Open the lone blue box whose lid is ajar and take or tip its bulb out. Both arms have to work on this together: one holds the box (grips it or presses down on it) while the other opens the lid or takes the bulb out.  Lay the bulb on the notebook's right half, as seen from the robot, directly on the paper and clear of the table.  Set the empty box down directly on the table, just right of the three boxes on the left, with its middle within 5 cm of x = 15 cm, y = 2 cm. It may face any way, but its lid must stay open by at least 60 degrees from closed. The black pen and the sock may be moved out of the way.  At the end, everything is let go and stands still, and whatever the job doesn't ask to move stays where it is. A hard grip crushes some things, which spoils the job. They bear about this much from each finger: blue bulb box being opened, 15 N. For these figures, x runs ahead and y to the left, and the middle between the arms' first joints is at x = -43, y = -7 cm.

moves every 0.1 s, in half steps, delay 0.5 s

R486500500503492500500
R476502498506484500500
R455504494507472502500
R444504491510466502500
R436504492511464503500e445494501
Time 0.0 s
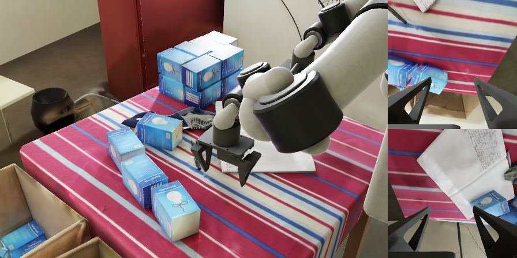C534 R568657512500600501417499556089e643570528 L516659435501600498584498445089e531570362

R438504491511462503500e445490498
R434500495513462504500
R434498495514462503500
R441504491511464500500
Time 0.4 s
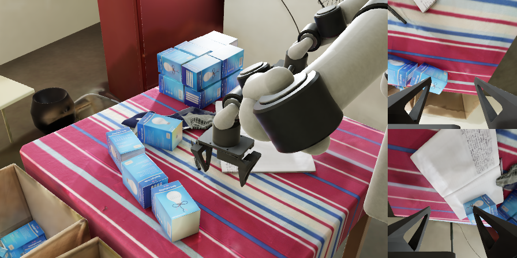C534 R562657513498600506411495545089e639571529 L516659435501600498584498445089e531570362

R441506491513464502500
R439506495513464502500
R441506494513462502500
R441506494513464502500
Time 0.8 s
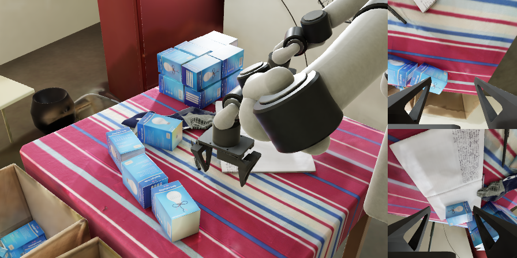C534 R548658513492599514403489519089e629571529 L516659435501600498584498445089e531570362

R439504495513464502500
R438504493513464502500
R436502495514464503500
R431498495513462504500
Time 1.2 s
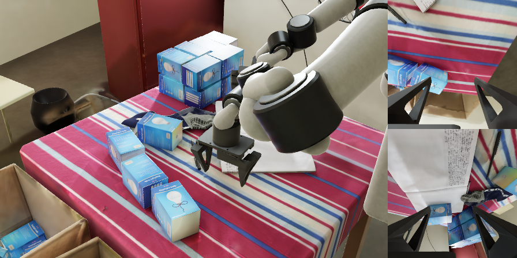C534 R536659512485597520401486493089e620572528 L516659435501600498584498445089e531570362

R429498493513462504500
R432500496513464504500
R434500492513464504500
R434500492513464504500
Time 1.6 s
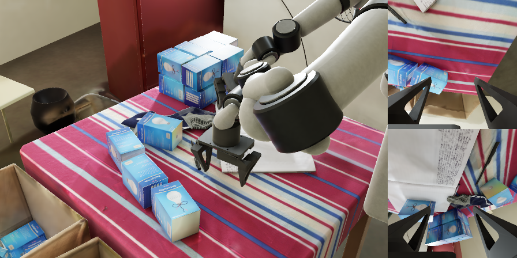C534 R523661511478594525408488464089e611575526 L516659435501600498584498445089e531570362

R432500491511464506500
R431500492511462506500
R436500492511466503500
R461500491507478502500
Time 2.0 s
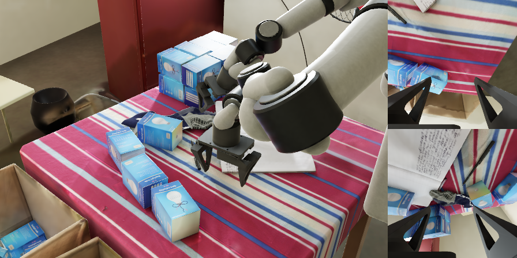C534 R511661511470592526419490442089e604576524 L516659435501600498584498445089e531570362

R468500490506482503500
R469502494506480503500
R467500498507482502500
R472500494504486501500
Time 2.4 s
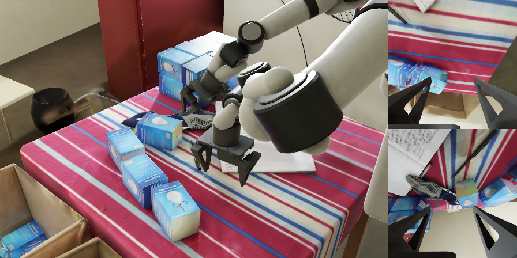C534 R498662511461588526436494423089e596578520 L516659435501600498584498445089e531570362

R482500493501490501500
R485498496501492501500
R489500500503492500500
R487498498503494500500
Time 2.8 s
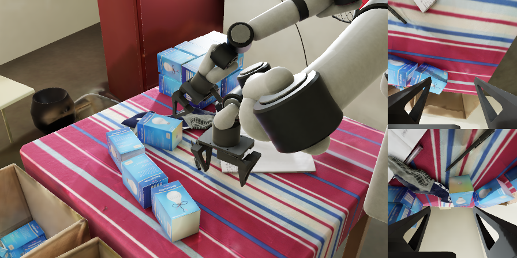C534 R490662510455586524449498414089e590579516 L516659435501600498584498445089e531570362

R487498496501494501500
R487498496501494501500
R490500498503494500500
R490502498501494499500
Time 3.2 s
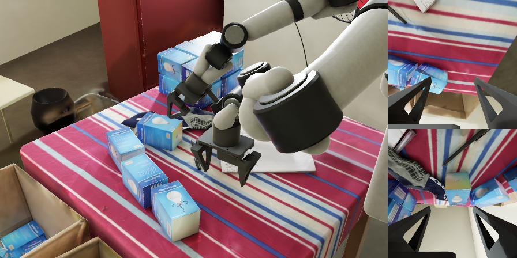C534 R487662510453585523454499411089e587580515 L516659435501600498584498445089e531570362

R494500497
hold
hold
hold
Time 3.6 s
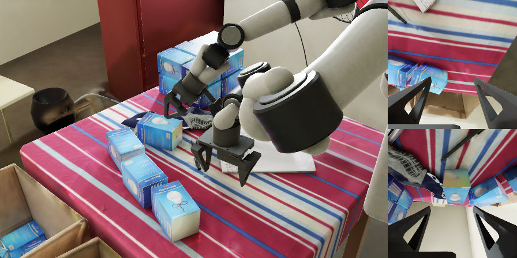C534 R484662510452584523458501409089e585580513 L516659435501600498584498445089e531570362

R497512494
R494524491
R489544489
R483554488
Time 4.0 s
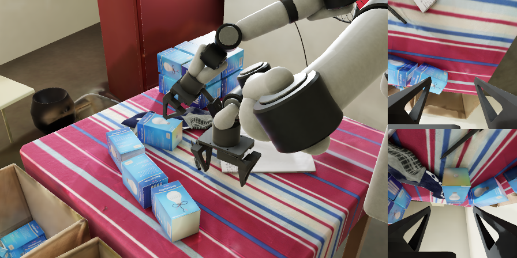C534 R483662509452585522459501409089e584580512 L516659435501600498584498445089e531570362

R487536490
R487530493499500501495
R482530501500500503495
R480530505
R490526498
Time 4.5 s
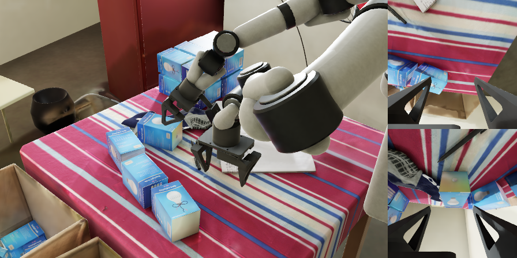C534 R482669509452585522460502408089e582584510 L516659435501600498584498445089e531570362

R492518497497498500495
R492516500499498501495
R493516501
R496518499
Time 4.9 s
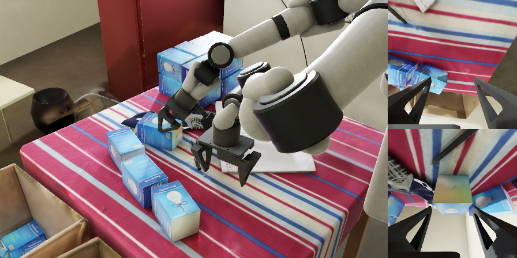C534 R479674509451584523460501408084e579588506 L516659435501600498584498445089e531570362

R494510497
R494508497
R494510500
R497512500
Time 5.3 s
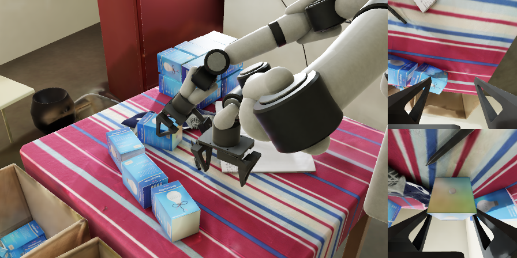C534 R478678509451584522461501408079e576591503 L516659435501600498584498445089e531570362

R499510499
R497506497499500499495
R499502499499500499495
R500500497500500500494
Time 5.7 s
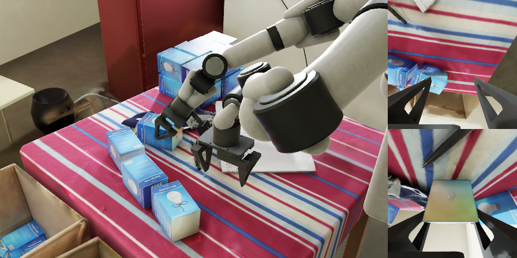C534 R476680510450584522461501408079e574592500 L516659435501600498584498445089e531570362

R501500499500500500494
R500500500500500500494
R500500500500502500494
R501502504501502499494
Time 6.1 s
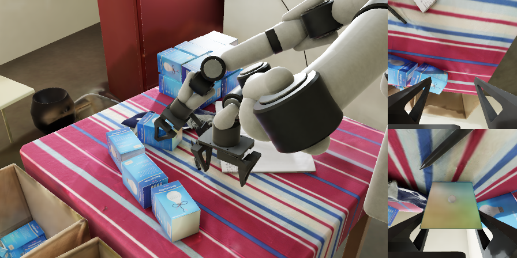C534 R476681510451584522460500408075e573593499 L516659435501600498584498445089e531570362

R503502503500502500495
R503502506501500499495
R500500500500500500507
hold
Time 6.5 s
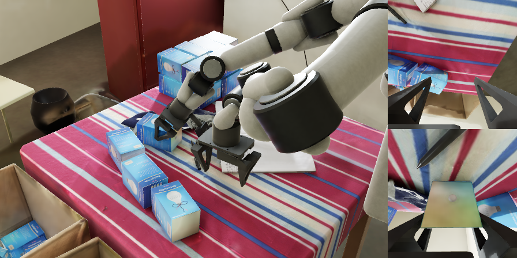C534 R476681509451584521461500408067e573593499 L516659435501600498584498445089e531570362

hold
hold
R501480499501500504500
R503460497503500509500
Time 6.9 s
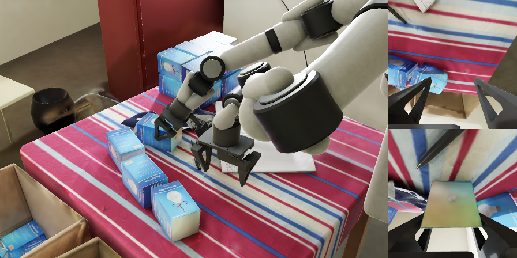C534 R476681509451584521460500408066e573593499 L516659435501600498584498445089e531570362

R507438504507500513500
R507422516510502516500
R507438516508502511500 Le501482510
R520446512507496513500 Le501478510
R534446503508490517500 L496496504
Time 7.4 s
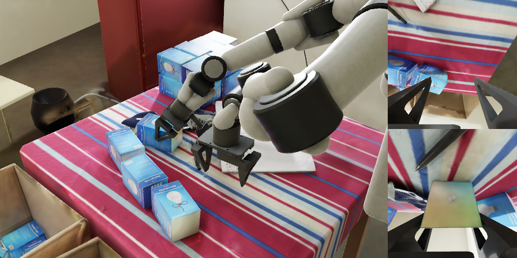C534 R477679506449584520462498408066e576591502 L516659435501600498584498445089e531570362

R557460504507480518500 L498490518510504502500
R566474511508474517500 L505490523514504497500
R552490513505480511500 L505492517513502496500
R549486508504480510500 L507492518517502495500e511476495
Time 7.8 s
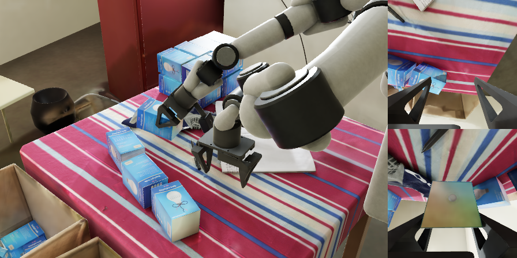C534 R477668507442578523462499407066e582586510 L517660434501600497584497446089e531569362

R557478495504472516500 L511484534527504493500e516472490
R547482488504476513500 L504484527521502496500
R552490508505480511500 L498484524521500496495
R561484499504474516500 L504480535528504495495
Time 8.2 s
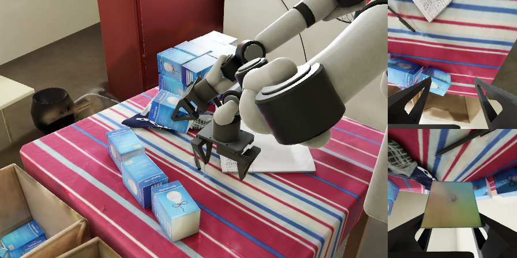C534 R488662506431570517476500403066e593579518 L516657439500600504582502443089e532567362

R551486495503478511500 L502484528523502495500
R552488502504480510500 L507488524521500493500
R559482495507472516500 L508482537528502492500e507484502
R547482491504476513500 L505486528521502493500e507482504
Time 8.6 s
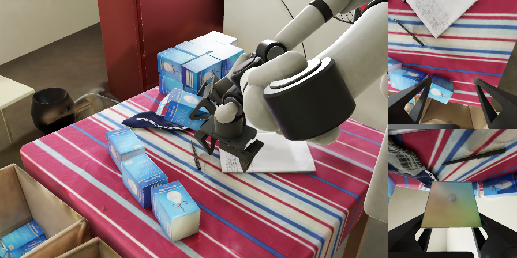C534 R499660505422563507493502400066e604575523 L518654446505598521580509440087e534565360

R554492504504480510500 L500482528523502495495
R561484494504472516500 L502474542531502495495
R550484494503478511500 L502482531523500495500
R555492499503478509500 L501488527521500493500
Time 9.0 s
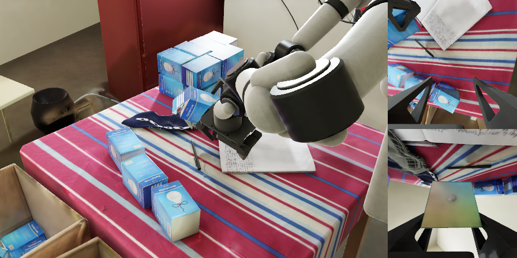C534 R509658503418557496508505400066e611572525 L520651452509593536578516439084e535564359

R561482488504470516500 L501480538528502492500
R548484492504478513500 L501482530524500493500
R554494501506480509500e511480495 L502486528521500493495
R552488494504476513500e504480493 L502482534526500492495
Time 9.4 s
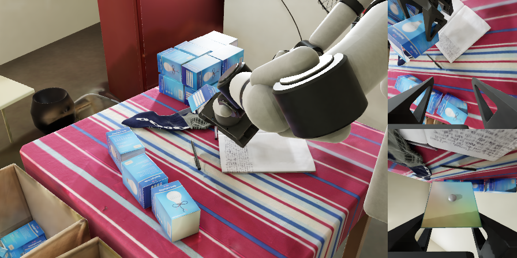C534 R522657503415550483525509404066e619569526 L521647460514584552575525439079e535563359

R547486496505476511500 L498482533524500493500
R534488495503480509500 L502486531523500492500
R528488498503484509500 L502484531521500493500
R525494503503490506500 L501484527520500492500
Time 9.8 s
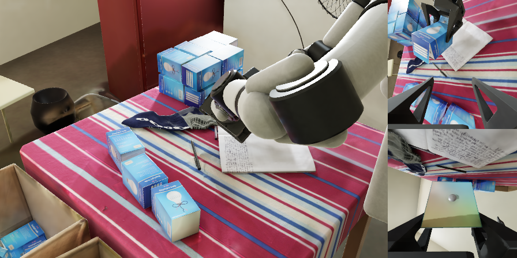C534 R532654501415543470539514409066e624568526 L522643466519575564574532441077e534565359

R525498500503492503500e499490496 L500486523516498493500
R518498499501494501500e492490494 L496492515511496495500
R503496503 L497492514509498494500
R492492497 L496490513509498494500
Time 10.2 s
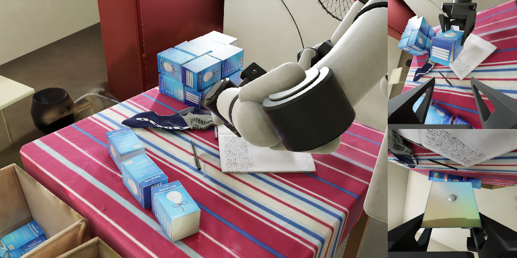C534 R539652499417538459550519416066e625566525 L523640471523565573573538444074e533568359

R494494500 L496490513510498496500
R496494501 L497492511510496496500
R496494501 L496494513507496496500
R496496501 L496492513507498496500
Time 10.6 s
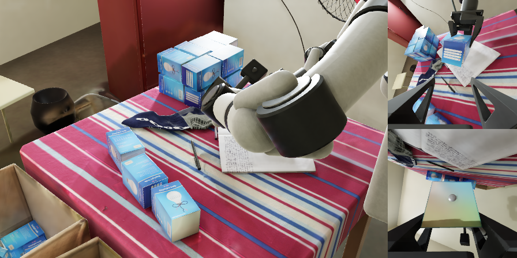C534 R545653500419538456554520418066e626565525 L524638475525558578573541446074e532571360

L496492510507498496500
L494496506504496496500
L494498503
L493496501
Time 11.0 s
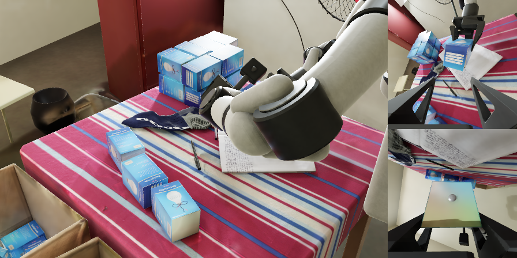C534 R544652499419538455555521419066e626564525 L524637477527553580573543447074e531572361

L493496501
L494496503
hold
hold
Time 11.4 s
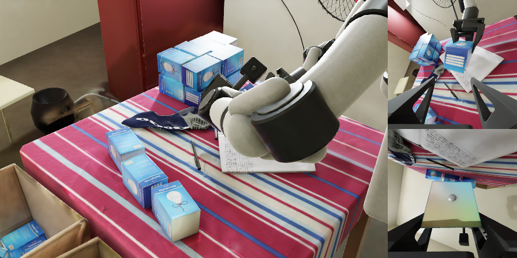C534 R544652499419538455554521419066e625564525 L524637478528551581573544447074e530573362

hold
hold
hold
hold
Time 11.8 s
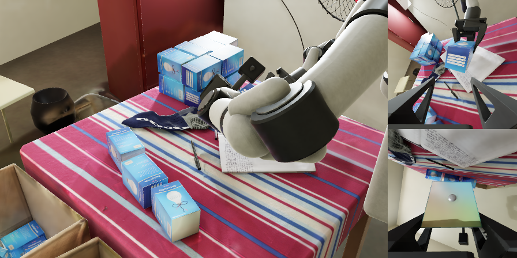C534 R544652499419538455554521419066e625564525 L524637478527550582574543449074e530573362

L503508509500502500500
L508516517
L514522528499504499500
L515528533497506500500
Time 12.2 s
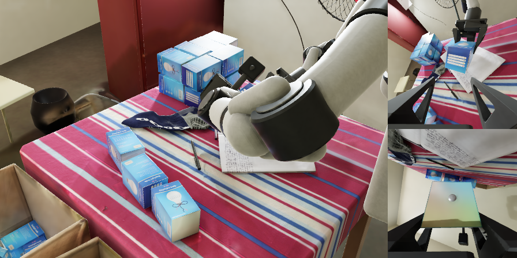C534 R544652499419537455554521419066e625564525 L523636478527550582575543449074e530573362

L512528533
L514522531
L510516527
L504514521
L494508517
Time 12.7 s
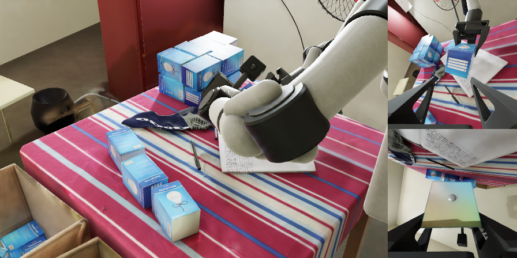C534 R544652499419537455554521419066e625564525 L525638482529549582574543449074e528576365

L487500515
L483492505
R503500497 L482488498
R504502496 L483478494
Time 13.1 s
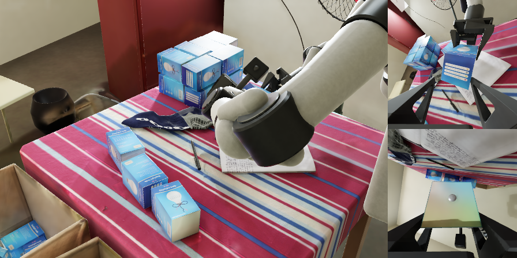C534 R544652499419537455554521419066e625564525 L528642488531550581573542447074e526581369

R503502497 L487466496
R503502497 L486448494
L489438494
L503432500
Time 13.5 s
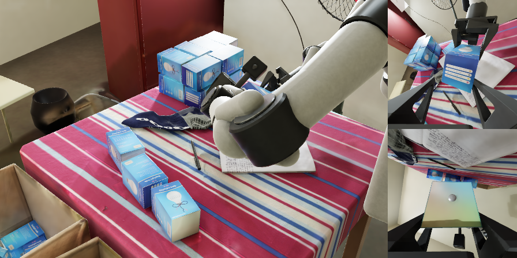C534 R543652500418537456553521418066e625564525 L527642490531550581573542446074e525582371

L514434503
L535448513
L544460522
L545480523
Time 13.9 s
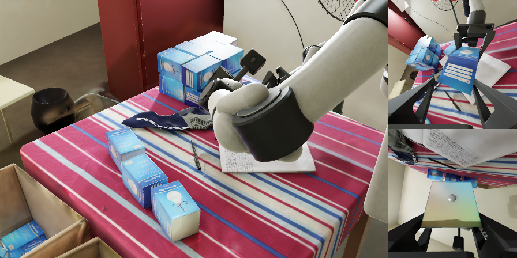C534 R543652500418537456553521418066e625564525 L527636489532550581574541446074e526578369

L542492523
L504512510
L475524497
L470522493
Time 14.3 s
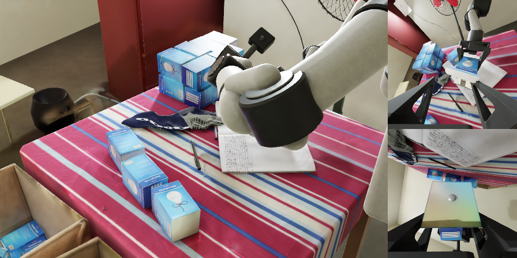C534 R543652500418537456553521418066e625564525 L531623491529550581573543447074e527572368

L477526497
L486522503
L482526501
L489522503
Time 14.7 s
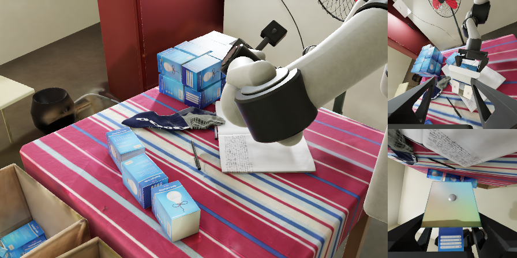C534 R543652500418537456553521418066e625564525 L536623494530550581573543447074e526573370

L494512503
L494510503
L494510503
L493510501
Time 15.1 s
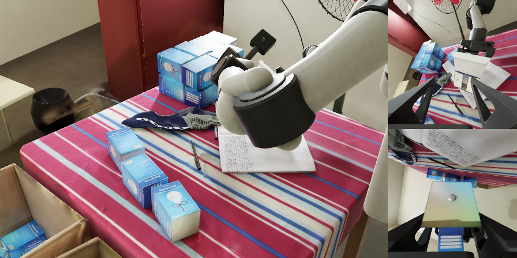C534 R543652500418537456554521418066e625564525 L530628493529550581574542448074e525575370

L493510501
L493510501
L493510501
L497508500
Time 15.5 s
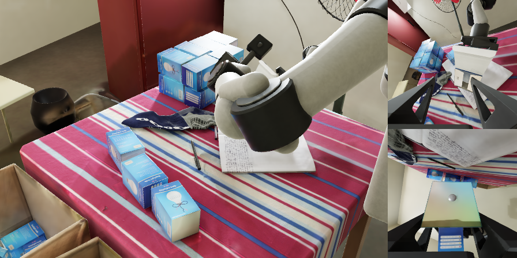C534 R543652500418537456554521418066e625564525 L529631494529550581574542448074e525577371

hold
hold
hold
hold
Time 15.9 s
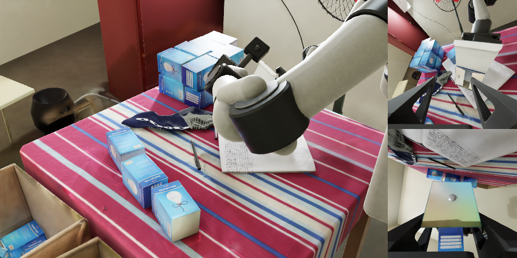C534 R543652500418537456554521418066e625564525 L528633494529550581574542448074e524578372

hold
hold
L501502504
L503504509
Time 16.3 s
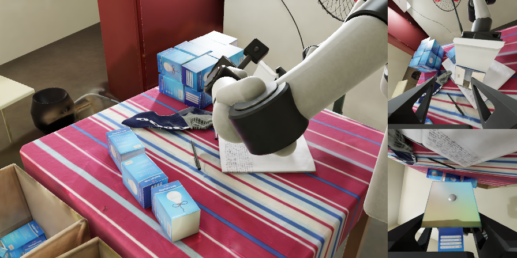C534 R543652500418537456554521418066e625564525 L528633494529550581574542447074e524579372

L504508516
L504510518501498501500
L504512518
L504512518
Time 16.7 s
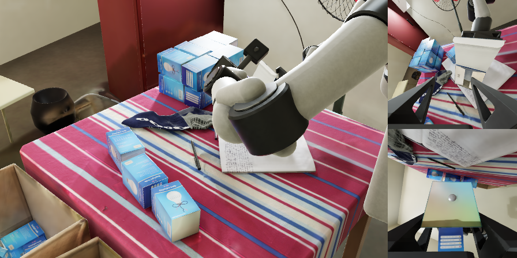C534 R543652500418537456554521418066e625564525 L528633494529550581573543447074e524579372

L501512516500498503500
L501510513
L496508513
L491504514
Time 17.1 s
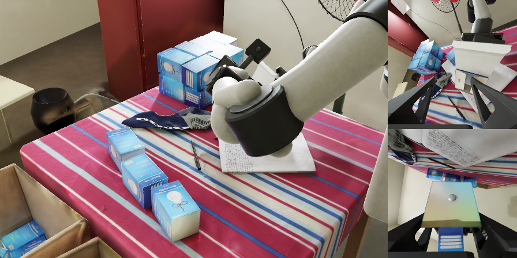C534 R543652500418537456554521418066e625564525 L529634497530549581573543447074e523581374

L486496508
L482490501
L473484501
L469482505
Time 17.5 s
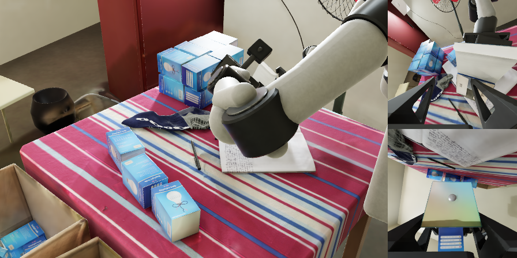C534 R543652500418537456554521418066e625564525 L530635500530549582572545447074e522583377

L462478512
L459476518503494503500
R503504497 L463476519503494503500
R503502497 L483482517
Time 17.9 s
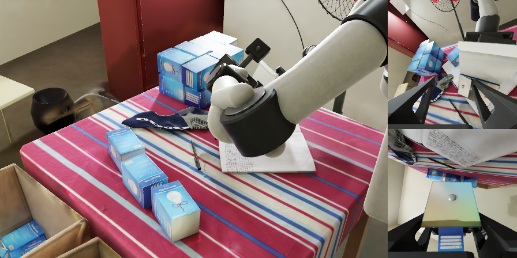C534 R543652500418537456553521418066e625564525 L529635501531550581572543446074e522584378

L500494494490512496500
L512502475480526494500
L513502465477530494500
L513500465477530494500
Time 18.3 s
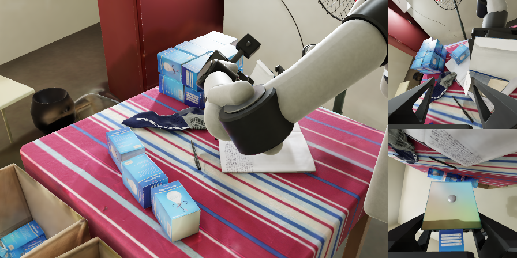C534 R542651500418537456553522418066e626564525 L523633503529550582573544447075e522583379

L517500466477530494500
L516502468477528494500
L523500469479530493500
L522500468479530493500
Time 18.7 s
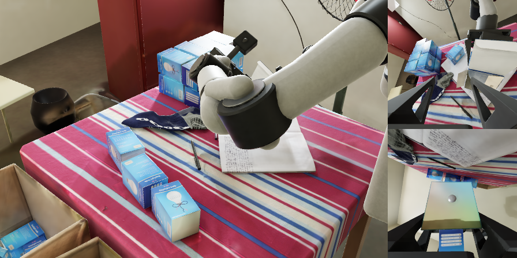C534 R543651500418537456554522418066e626564525 L524633501539556573567537435075e521582380

L522502468477530494500
L523502469477532494500
L524502471479530493500
L524502473479528493500
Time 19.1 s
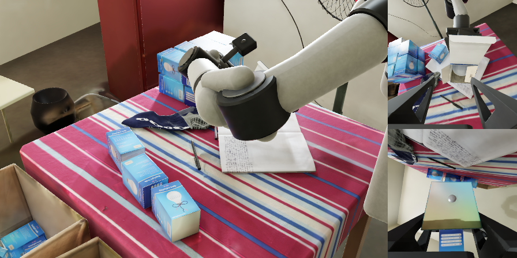C534 R543651500418537456554522418066e626564525 L528635493556565552552522417075e521580382

L523506483487518496500
L526510495493510498500
L525516498
L527520499
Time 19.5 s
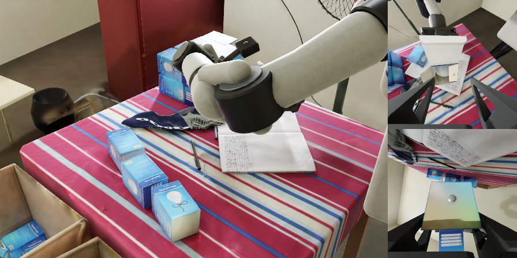C534 R543651500418537456554522418066e626564525 L532637485568568527533505406075e520580386

L523516503
L518514502
L516512493
L514510486
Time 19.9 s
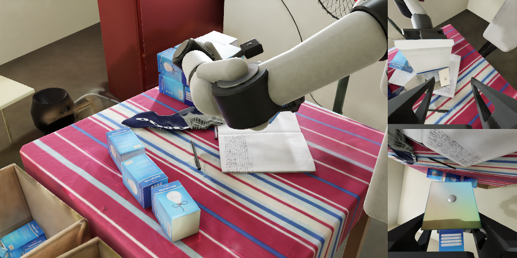C534 R543651500418537456554522418066e626564525 L536638483572568514522496403075e519581389

L509504480
L500500477
L498498472
R500502503 L499498467
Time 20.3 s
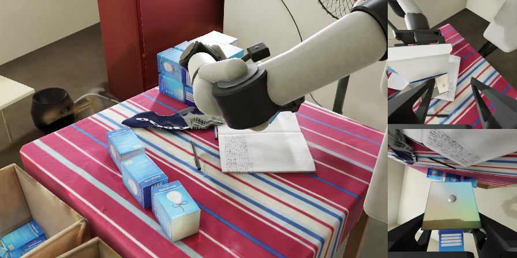C534 R543651500418537456554522418066e625564525 L540640483572569513521497402075e519581390

L508498462
L513500462
R499500504 L513500470
R499500504 L512502478
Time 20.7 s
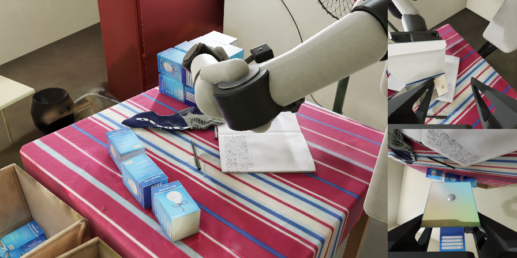C534 R543651499419537455554521419066e625564525 L541640481571569514521497402075e520580387

L495490477501498499500
L475474477504494499500
L459472490510486502500
L460474502513482504500
